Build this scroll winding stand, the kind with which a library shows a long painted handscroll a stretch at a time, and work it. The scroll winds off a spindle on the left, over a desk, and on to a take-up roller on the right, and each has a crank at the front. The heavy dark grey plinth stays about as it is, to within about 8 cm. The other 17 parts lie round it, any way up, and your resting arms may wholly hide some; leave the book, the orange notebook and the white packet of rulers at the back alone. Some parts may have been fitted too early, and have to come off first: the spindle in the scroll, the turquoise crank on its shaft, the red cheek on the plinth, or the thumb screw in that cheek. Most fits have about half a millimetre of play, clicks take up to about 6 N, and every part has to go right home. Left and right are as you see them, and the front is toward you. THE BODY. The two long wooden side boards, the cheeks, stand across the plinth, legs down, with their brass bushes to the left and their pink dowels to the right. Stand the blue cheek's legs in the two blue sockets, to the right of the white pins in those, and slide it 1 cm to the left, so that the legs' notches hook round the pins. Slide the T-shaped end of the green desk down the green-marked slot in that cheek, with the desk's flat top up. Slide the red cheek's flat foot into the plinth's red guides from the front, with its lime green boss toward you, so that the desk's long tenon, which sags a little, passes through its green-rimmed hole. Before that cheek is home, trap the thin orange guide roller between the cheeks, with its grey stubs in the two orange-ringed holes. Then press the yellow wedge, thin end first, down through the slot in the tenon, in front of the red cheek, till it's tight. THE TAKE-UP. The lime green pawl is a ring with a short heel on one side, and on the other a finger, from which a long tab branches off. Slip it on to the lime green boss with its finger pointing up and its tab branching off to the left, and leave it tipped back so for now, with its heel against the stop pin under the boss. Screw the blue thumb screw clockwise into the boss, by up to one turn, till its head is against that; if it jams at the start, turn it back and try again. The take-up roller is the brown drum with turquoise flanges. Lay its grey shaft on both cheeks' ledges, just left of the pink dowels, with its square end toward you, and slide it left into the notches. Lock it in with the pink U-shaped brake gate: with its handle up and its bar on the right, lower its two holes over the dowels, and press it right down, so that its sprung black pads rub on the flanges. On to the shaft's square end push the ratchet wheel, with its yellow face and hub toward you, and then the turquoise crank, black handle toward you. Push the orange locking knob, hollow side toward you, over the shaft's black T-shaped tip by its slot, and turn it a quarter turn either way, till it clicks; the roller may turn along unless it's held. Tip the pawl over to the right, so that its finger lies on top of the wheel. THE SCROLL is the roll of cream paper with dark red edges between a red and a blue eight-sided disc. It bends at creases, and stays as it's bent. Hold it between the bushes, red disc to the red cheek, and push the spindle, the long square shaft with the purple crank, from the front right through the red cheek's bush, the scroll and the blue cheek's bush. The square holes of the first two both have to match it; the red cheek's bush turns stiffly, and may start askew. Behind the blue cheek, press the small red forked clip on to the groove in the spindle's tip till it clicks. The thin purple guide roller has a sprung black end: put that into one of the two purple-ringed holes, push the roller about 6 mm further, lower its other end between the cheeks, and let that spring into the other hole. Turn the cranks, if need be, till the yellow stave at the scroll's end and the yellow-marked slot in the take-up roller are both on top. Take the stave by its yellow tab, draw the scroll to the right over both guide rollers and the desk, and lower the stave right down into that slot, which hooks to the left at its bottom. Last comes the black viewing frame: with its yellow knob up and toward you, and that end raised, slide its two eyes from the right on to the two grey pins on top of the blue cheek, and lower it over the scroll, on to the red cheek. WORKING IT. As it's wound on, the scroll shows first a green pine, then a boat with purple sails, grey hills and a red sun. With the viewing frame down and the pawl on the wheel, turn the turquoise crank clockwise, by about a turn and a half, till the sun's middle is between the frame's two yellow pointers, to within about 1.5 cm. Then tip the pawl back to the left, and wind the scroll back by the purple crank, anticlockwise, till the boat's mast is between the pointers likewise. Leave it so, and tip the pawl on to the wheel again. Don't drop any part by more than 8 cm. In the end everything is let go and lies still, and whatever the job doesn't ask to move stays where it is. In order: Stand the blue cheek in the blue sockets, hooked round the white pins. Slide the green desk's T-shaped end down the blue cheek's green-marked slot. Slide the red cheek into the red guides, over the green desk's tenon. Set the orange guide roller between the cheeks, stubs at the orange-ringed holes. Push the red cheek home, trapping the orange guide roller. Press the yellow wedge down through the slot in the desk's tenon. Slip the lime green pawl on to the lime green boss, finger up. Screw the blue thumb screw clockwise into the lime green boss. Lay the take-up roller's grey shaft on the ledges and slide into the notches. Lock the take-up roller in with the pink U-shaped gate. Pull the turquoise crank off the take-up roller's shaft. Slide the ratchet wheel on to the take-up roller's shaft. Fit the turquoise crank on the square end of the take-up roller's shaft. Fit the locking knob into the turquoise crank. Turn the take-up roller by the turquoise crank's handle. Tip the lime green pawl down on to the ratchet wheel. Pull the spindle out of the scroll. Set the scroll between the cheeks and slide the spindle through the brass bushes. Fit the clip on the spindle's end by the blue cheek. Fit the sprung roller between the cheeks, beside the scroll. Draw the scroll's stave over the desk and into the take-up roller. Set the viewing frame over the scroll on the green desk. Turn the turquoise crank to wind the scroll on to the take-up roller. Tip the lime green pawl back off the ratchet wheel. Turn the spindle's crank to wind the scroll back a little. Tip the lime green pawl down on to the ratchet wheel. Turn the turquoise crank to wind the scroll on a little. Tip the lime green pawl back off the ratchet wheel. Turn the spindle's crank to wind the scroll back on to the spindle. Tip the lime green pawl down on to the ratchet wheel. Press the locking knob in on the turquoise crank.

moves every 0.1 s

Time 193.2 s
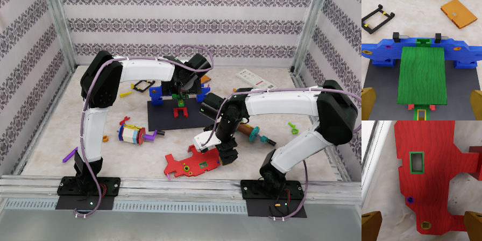C544 R528690409484598511459483590081 L497669473492568572599499512092

R494499504505501494500
R494499504505502494500
R495499504505502494500
R497498505504502495500
